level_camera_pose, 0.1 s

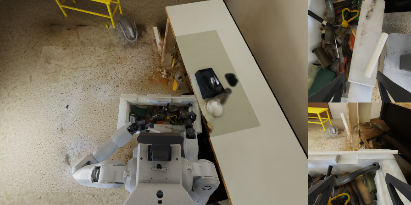R 286 1213 360, 1 38 92, 100 0 -2, 89. L -36 1274 246, 54 82 18, 14 13 -98, 55. Camera 1611, 1 94 35, 100 -1 0
R571803340501538592600500498089 L491819312554582518514513402055

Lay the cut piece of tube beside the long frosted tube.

L496820311551586508499510400050
